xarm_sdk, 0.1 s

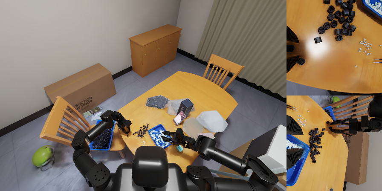R 343 -129 174, 46 76 -47, 86 -52 0, 26. L 441 184 24, -22 -31 -93, -82 57 0, 22. Camera -62 22 1109, 67 1 -75, 0 -100 -1
right.set_servo_cartesian([343.0, -128.9, 173.9, 179.9, -61.9, 59.0])
right.set_gripper_position(236)
left.set_servo_cartesian([441.0, 183.5, 24.1, 179.9, -22.2, -124.8])
left.set_gripper_position(202)

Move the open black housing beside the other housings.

right.set_servo_cartesian([342.9, -128.9, 173.9, 179.8, -61.9, 59.1])
right.set_gripper_position(239)
left.set_servo_cartesian([441.2, 177.4, 40.5, 181.5, -25.4, -117.1])
left.set_gripper_position(204)
